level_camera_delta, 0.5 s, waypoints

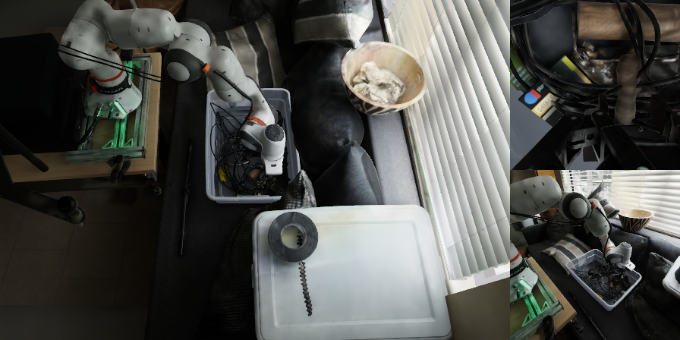R 60 1398 682, -1 100 1, 66 0 75, 44. Camera 1149, 0 89 45, 100 0 0

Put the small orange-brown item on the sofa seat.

R507531497499500499499
